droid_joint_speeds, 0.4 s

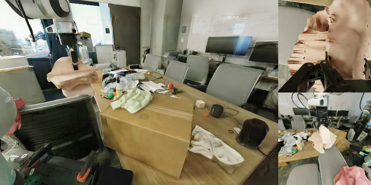R joints 23 -3 -7 -121 -1 118 -121, 507 148 472, -1 -2 -100, -66 -75 2, 46. Camera -41 -345 632, 87 20 -45, 22 -98 0

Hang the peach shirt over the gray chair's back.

[-0.10, -0.41, -0.12, -0.40, -0.06, 0.01, -0.18, 0.92]
